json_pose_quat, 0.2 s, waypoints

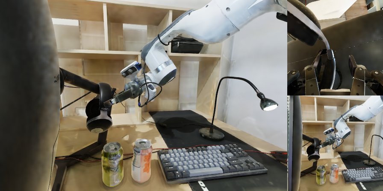R 575 456 230, -46 82 -34, -88 -40 25, 55. Camera 126 381 338, 97 -16 -16, -16 -99 0
{"arm": {"position": [0.575, 0.456, 0.230], "rotation": [0.221, -0.645, 0.504, 0.531], "gripper": 0.055}}

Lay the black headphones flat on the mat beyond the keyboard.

{"arm": {"position": [0.581, 0.464, 0.227], "rotation": [0.235, -0.628, 0.513, 0.535]}}
